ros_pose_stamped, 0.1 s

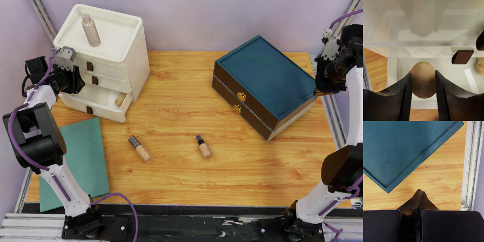R 363 -370 267, 48 -3 -88, -7 -100 0, 0. L 503 428 124, 81 -26 -53, -30 -95 1, 28. Camera -155 30 960, 51 1 -86, 2 -100 0
right_pose: {position: {x: 0.3626, y: -0.3703, z: 0.2668}, orientation: {x: 0.969, y: -0.032, z: 0.246, w: 0.006}}
right_gripper: {position: 0.0000}
left_pose: {position: {x: 0.5034, y: 0.4279, z: 0.1239}, orientation: {x: 0.864, y: -0.133, z: 0.479, w: 0.078}}
left_gripper: {position: 0.0282}

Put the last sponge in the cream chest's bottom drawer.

right_pose: {position: {x: 0.3628, y: -0.3704, z: 0.2669}, orientation: {x: 0.969, y: -0.032, z: 0.245, w: 0.006}}
left_pose: {position: {x: 0.5160, y: 0.4296, z: 0.1007}, orientation: {x: 0.855, y: -0.130, z: 0.497, w: 0.075}}
left_gripper: {position: 0.0218}
